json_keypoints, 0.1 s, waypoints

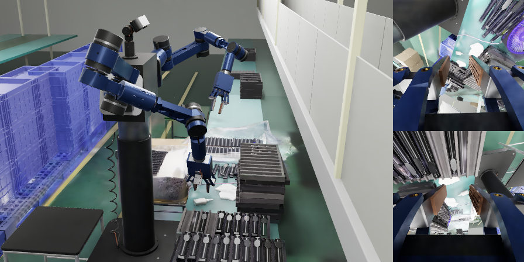R 301 -381 192, 1 48 -88, -99 12 6, 40. L 320 141 336, -20 -55 -81, 86 30 -41, 34. Camera 430 -1775 928, -10 93 -34, 99 11 0
{"right": {"points": [300.3, -438.2, 297.1, 331.1, -384.5, 189.9, 271.2, -377.0, 193.5]}, "left": {"points": [343.5, 206.3, 433.5, 343.2, 148.7, 324.8, 296.4, 132.4, 347.2]}}

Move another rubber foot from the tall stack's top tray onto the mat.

{"right": {"points": [315.6, -405.3, 337.5, 348.3, -353.1, 230.0, 287.3, -344.4, 233.4]}, "left": {"points": [343.0, 206.5, 433.3, 343.7, 148.8, 324.5, 295.7, 132.3, 347.2]}}
